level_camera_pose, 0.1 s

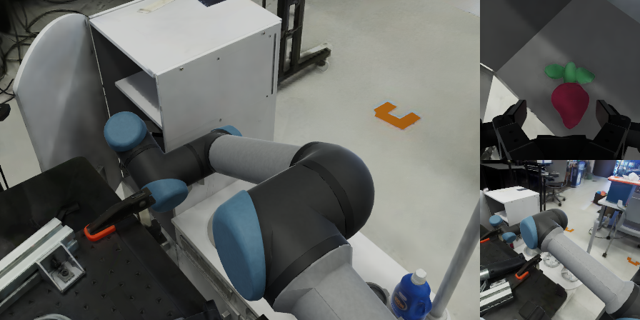R -190 895 853, 8 90 44, 99 -1 -16, 77. Camera 914, 0 70 71, 100 0 0
R452724463508590544599499484077

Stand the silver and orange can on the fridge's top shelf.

R450723461504591542600500490077
